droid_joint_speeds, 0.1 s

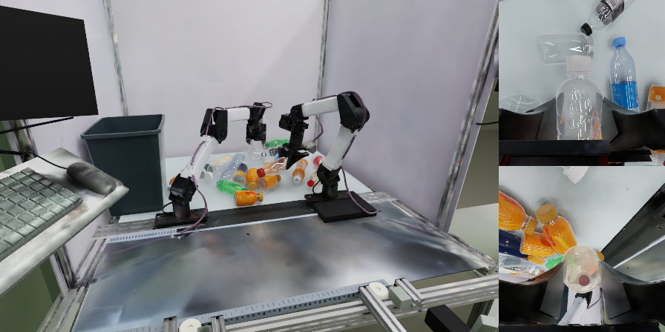R joints 29 69 52 -68 -7 102, 154 -158 132, 3 15 -99, -95 -29 -7, 51. L joints -46 140 133 -41 -17 -20, 453 -104 142, 67 -27 -69, -34 -94 4, 52. Camera -994 251 608, 91 -19 -37, -22 -98 -2

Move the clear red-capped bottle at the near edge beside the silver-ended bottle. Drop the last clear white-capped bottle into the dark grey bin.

[-0.01, -0.01, 0.00, 0.01, 0.00, -0.01, 0.87, -0.01, -0.01, -0.04, 0.06, -0.02, 0.00, 0.86]
